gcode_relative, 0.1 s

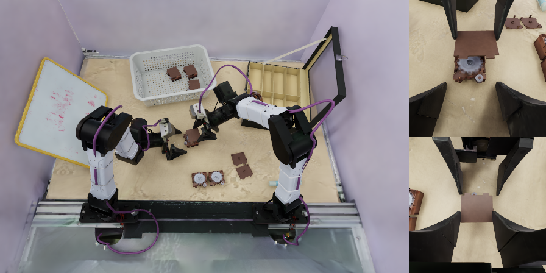R 294 1 84, -22 81 -54, 96 29 5, 56. L 283 61 22, 24 -95 -21, -97 -25 3, 87. Camera -186 12 975, 46 -4 -89, 0 -100 4

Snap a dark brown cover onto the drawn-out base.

T1 G91 G1 X-0.4 Y1.1 Z-5.0 A-0.3 B0.3 C-0.1 S14.5
T2 G91 G1 X1.0 Y-2.1 Z-0.9 A0.0 B0.0 C0.0 S86.5
